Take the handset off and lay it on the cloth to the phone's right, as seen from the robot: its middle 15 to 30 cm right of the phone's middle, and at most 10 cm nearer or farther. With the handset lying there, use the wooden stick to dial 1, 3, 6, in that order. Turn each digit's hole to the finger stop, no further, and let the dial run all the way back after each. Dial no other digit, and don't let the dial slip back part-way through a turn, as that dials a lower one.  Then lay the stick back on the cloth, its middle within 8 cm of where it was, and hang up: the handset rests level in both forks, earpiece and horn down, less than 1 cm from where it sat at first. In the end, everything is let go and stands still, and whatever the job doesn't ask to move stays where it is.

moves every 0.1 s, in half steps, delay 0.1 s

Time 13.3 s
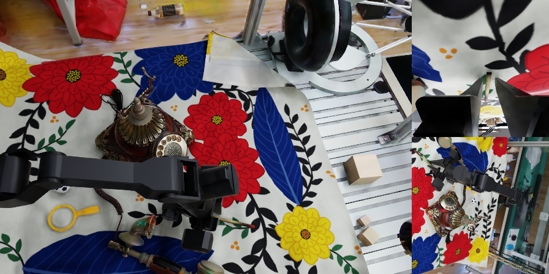C564 R519702297544589490521500598019

hold
R497506501
R498506499
R498506499
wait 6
R499500502500500500495
R498498499500500500495
R498500499500500500495
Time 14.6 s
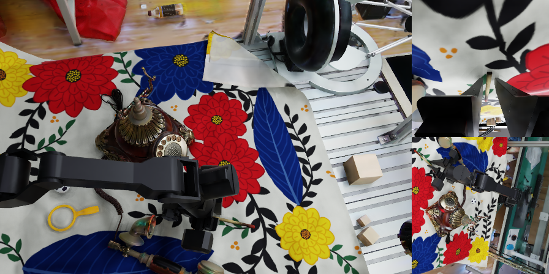C564 R519702297544589490521500598018

R499500502499500502496
R498502499499500502495
hold
hold
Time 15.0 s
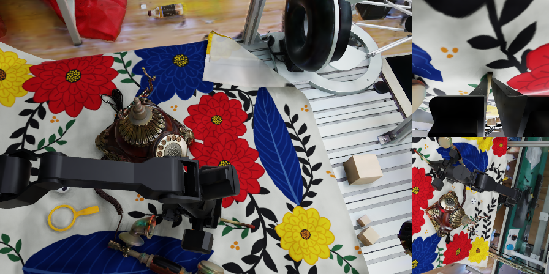C564 R519702297544589490521501598005

hold
R490494501502500505500
R478492502501500510500
R453484499504498521500
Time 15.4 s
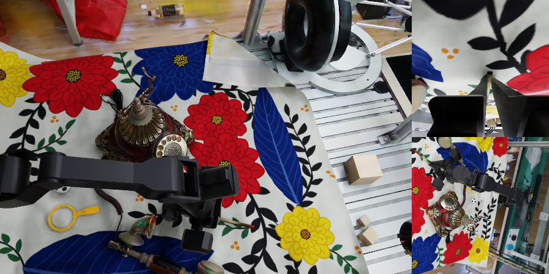C564 R518702297544589490521501598005

R431480496506496531500
R418486491507498536500
R411498482507500541500
R427508479508502534500
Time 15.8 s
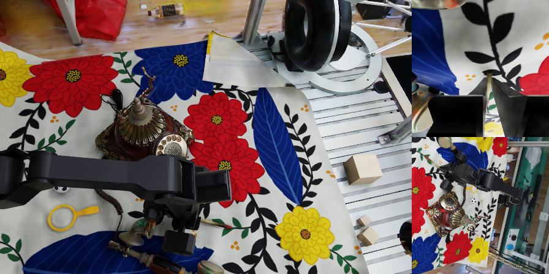C564 R505700296524597494520501598006

R439512477508502527500
R465514485505502516500
R480512491501502510500
R492510498
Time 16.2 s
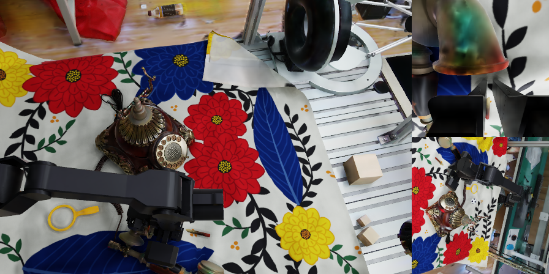C564 R493702292504600498521501598006

R497514498
R500512500
R498508499
R498506499
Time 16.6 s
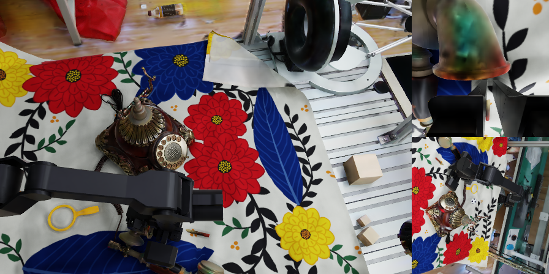C564 R492703292504600499521501598006

R498506499
R498506499
R498506499
R498506499
R499504502
R497506501
R498506499
R498506499
R500506500
R498506499
R498506499500500500495
R498506499500500500495
R499506502
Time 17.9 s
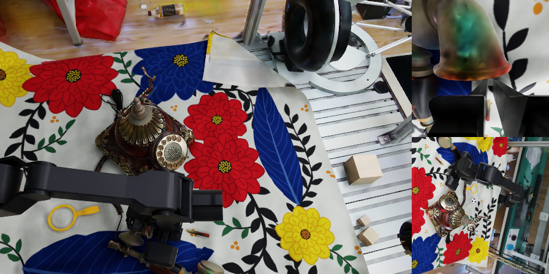C564 R492703292504600499521501598005

R497506501
R498506499
R498494499
R498482499
R501466503500506496496
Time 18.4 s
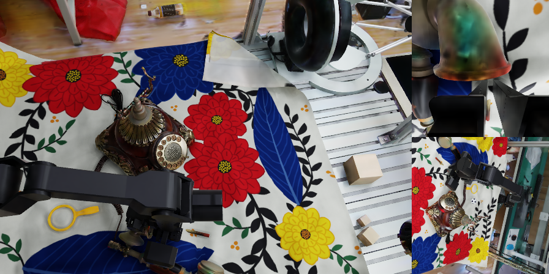C564 R492702292503600499521501598005

R506450506500512491496
R514450512503530486496
R519458520504544484496
R524460527509560480496
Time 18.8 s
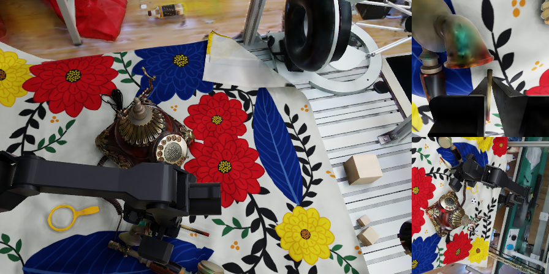C564 R493695293508600499535499594005

R529456530513572477496
R533450535519580474496
R532450537524582474496
R532448537530582475496
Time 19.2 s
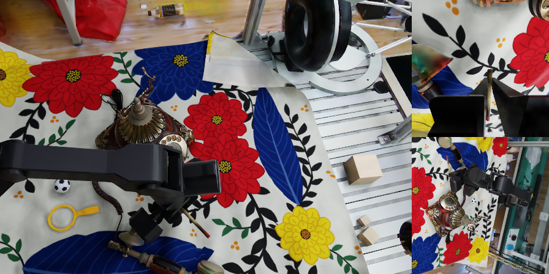C564 R498688300522597500575483564005

R532448537532580476496
R530450536536578477496
R529450535538578478496
R524456532543576481496
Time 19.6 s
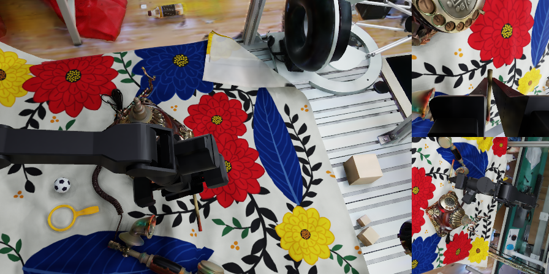C564 R504679308538592503592462509005

R520458525546576480496
R515464522549574482496
R513466519551572483496
R507470516554568485496
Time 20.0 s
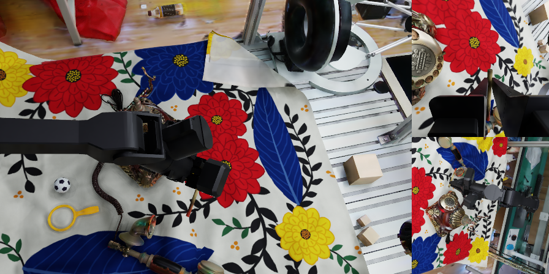C564 R508672313552585506575458450005

R502474513556568486496
R500476509559566485496
R500478509561564486496
R501474510563562485496
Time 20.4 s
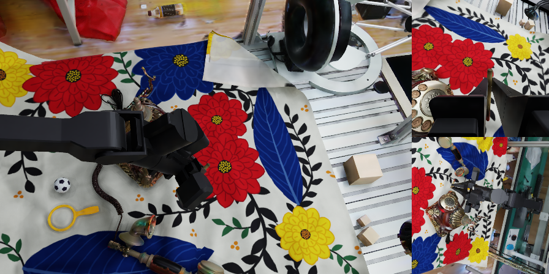C564 R508668315564577509537480409005

R500476509564560488496
R500476509569556488496
R500476509570554489496
R498478508565548491496
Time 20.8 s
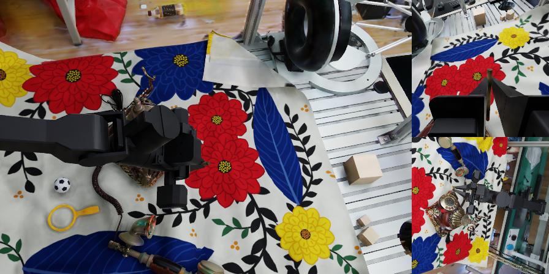C564 R508665317574566512496522403005

R500478509560542490496
R501482507551532492496
R500484504542526494496
R501498503530518496496
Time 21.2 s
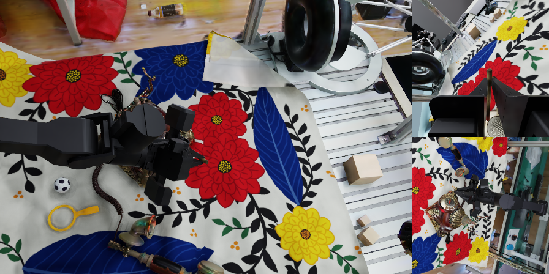C564 R508663319581557515473558423005

R501510503523512497496
R501516503513506498496
R502514501505504498496
R503504499
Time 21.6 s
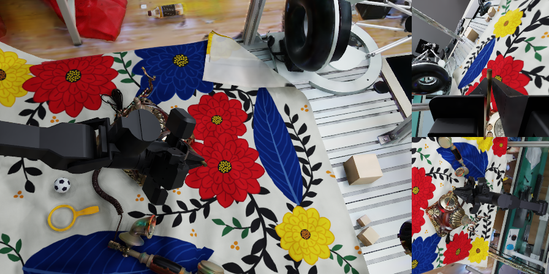C564 R508665319583554515468567434005

hold
R502494501
R500494500
R500494500
R500496500
R502494501
hold
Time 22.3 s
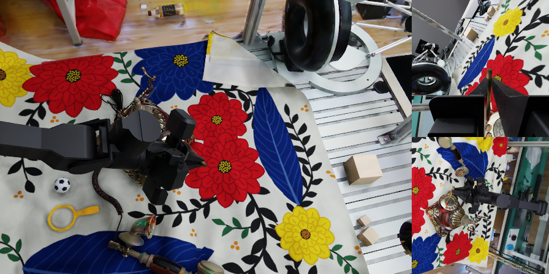C564 R508666319583554515467568434005

hold
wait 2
R494504506501498498496
R490504513501494498496
R489508515
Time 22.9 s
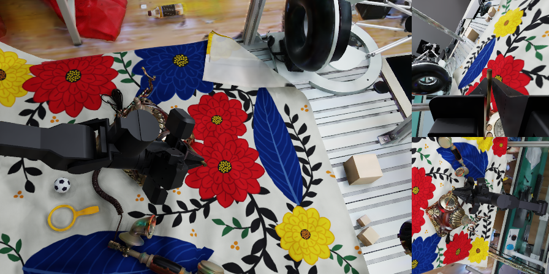C564 R508666319583553515469568434005

R489506515500496500496
R491508511
R492512509500498500496
R494510506
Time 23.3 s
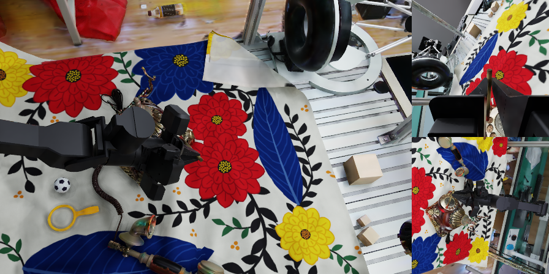C564 R506667322583553518471568433005

R495508504
R495508502
R497508498
R497508498
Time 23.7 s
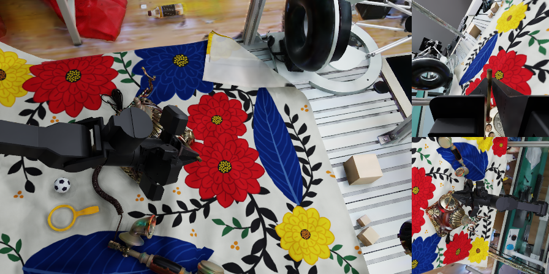C564 R505668322583552517471568433005

R497506496
R498506499
hold
R497504501
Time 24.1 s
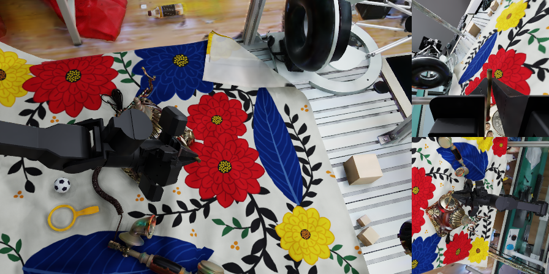C564 R505668322583553518471569433004

R498504499
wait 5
R503498504496496500497
R506494510489492499497
R510486519477482496497
R510482526467476493497
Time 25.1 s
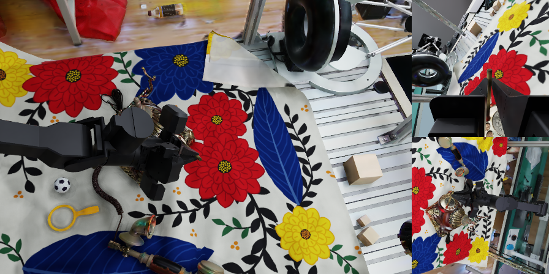C564 R506668323583553519474565429004

R510482526467476493497
R508486523472478493497
R509494512482486495497
R511498504490492497497
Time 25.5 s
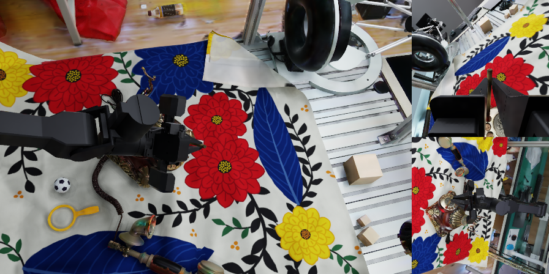C564 R507665328582554521490549414004

R514508496495498497497
R517512491498502499497
R514516483
R511516481500504500497
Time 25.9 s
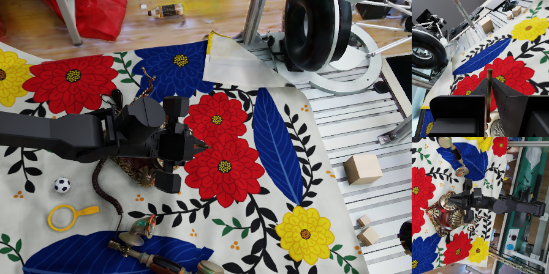C564 R510667327582554521492547412004

R506518478498506499497
R503516474498506499497
R499512477
R497510480499504502497
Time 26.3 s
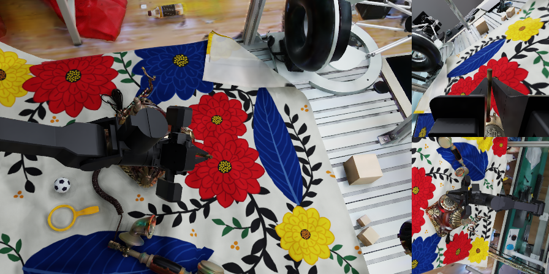C564 R511670323582554518489546412004

R499504490
hold
hold
hold
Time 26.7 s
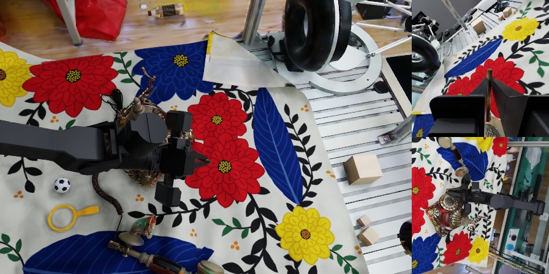C564 R510671322582554517488546412004

R507490495
R512482491
R509476489504506500497
R503474490509508500497
R481476494524514502497
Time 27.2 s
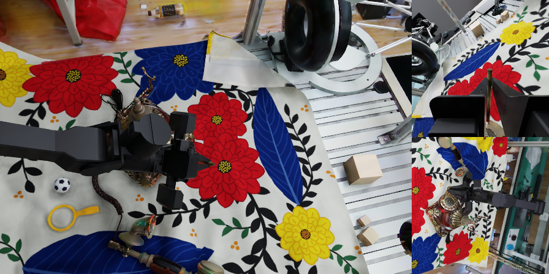C564 R512669319582555515485546413004

R459472500536520504497
R453480501538520505497
R461482501534518505497
R469490506520508502497
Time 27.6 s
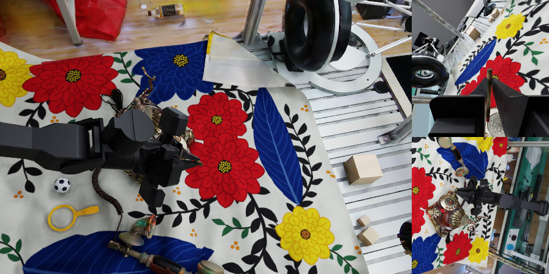C564 R505664318583554516472563428004

R477494508507502499497
R487498507
R497498505
hold
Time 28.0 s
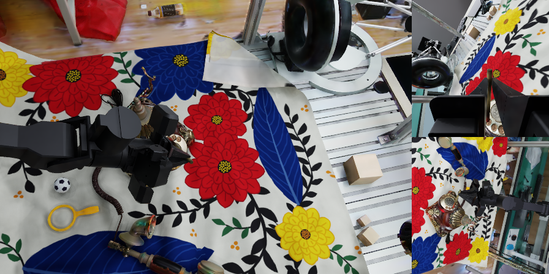C564 R501663320583554517470567432004

R501496503
R502496501
R501496503
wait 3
R499502502
R499504506501500503497
R495508509
R493512508499498502497
R494512506
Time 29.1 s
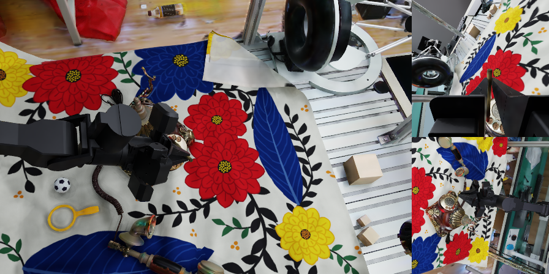C564 R500664321582554517470567433004

R495508504
R497508501
R497508498
R497508496
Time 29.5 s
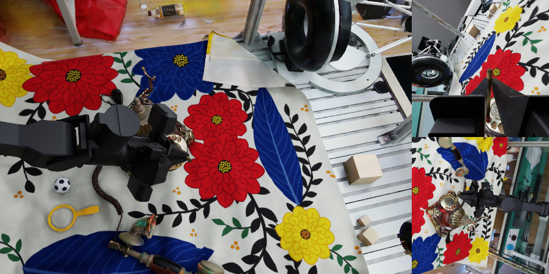C564 R500665321583554517470567432004

R499504497
R498504499
R498504499
hold
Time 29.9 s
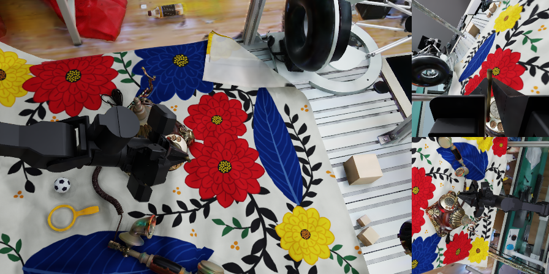C564 R500665321582554518470568432004

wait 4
R503498504496496500497
R504494509490492497497
R507486520476482493497
R508480530465474492497
R509478528466476490497
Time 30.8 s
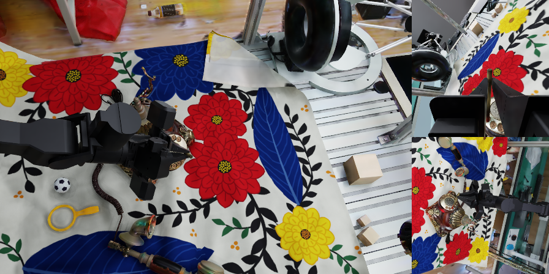C564 R501663323582554519478560423004

R507484525473480491497
R513492519482486495497
R518498517493492496497
R524506511
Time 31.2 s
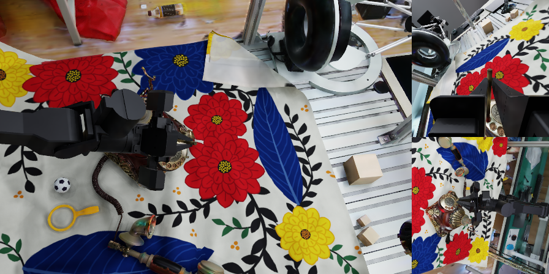C564 R502662328582554521492546412004

R526510508
R524512502
R524514498
R523516492500502500497
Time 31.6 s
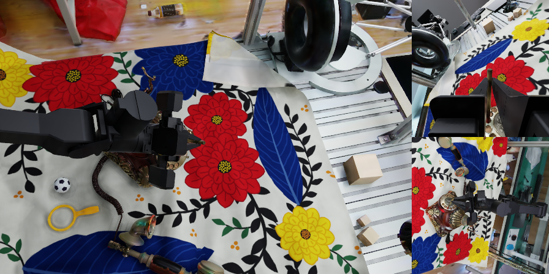C564 R507664329582553521492546412004

R519516490
R515514486498504499497
R512516479
R507518476500506500497
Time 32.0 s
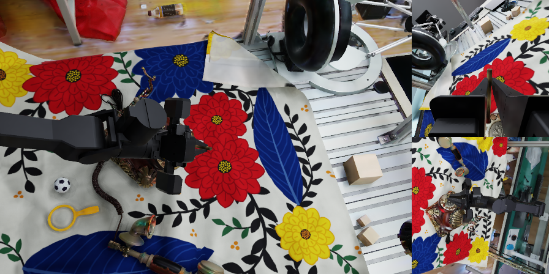C564 R510668327582553520491546412004

R504516472500506500497
R499512477
R497508480498504499497
R499504490
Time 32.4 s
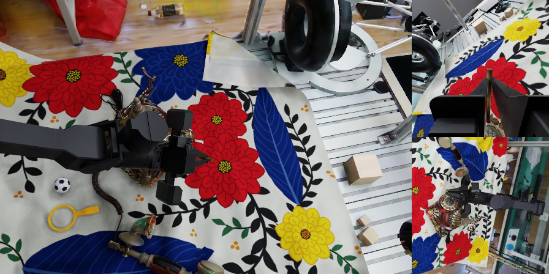C564 R511671322583554517488546412004

hold
hold
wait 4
R505492496
R508484493
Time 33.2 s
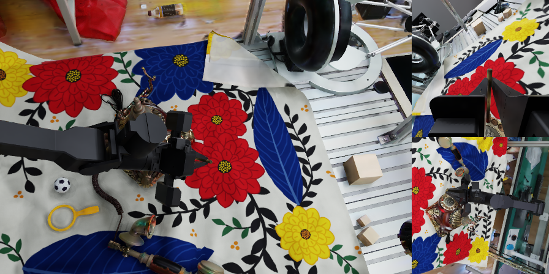C564 R511671322583553516488546412004

R511478488502504501497
R510478487504506500497
R485480482512510502497
R462484478520514505497
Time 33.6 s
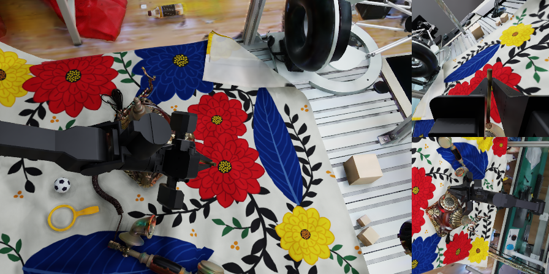C564 R512667319583554514485547413004

R446488474527520506497
R439490470531522506497
R443488475528520504497
R453490478523516504497
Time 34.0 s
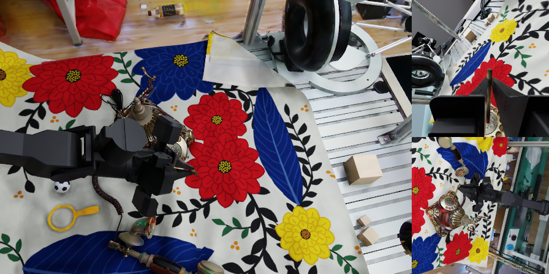C564 R502665313583554512471561426004

R472500489512510502497
R484506500504504500497
R494506503
R496502503
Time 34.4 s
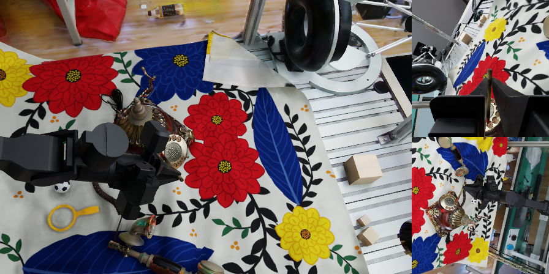C564 R496664311583554511466566433004

hold
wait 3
R498504503
R499508506502498497497
R495512509
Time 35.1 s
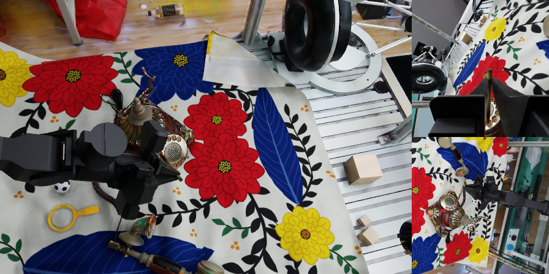C564 R496665311584554511466566433004

R492512509
R493512508
R496508503
R497506501
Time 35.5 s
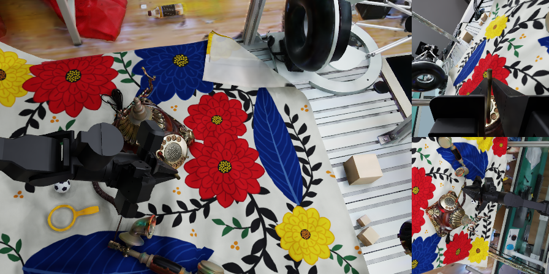C564 R495667312584553512468567433004

R499504497
R497504496
R499506497
R499504497
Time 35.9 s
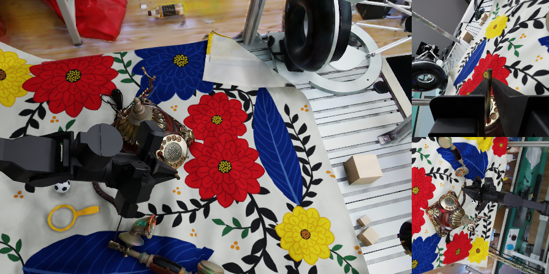C564 R495667312584552512468567433004

hold
hold
R498504499
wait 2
R502498505496496500497
R502496508489492499497
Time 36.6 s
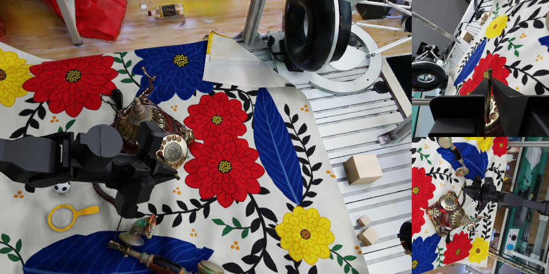C564 R495667312584552512468567433004

R507484520476482493497
R508480530468476491497
R508478527466476490497
R505482524470480492497
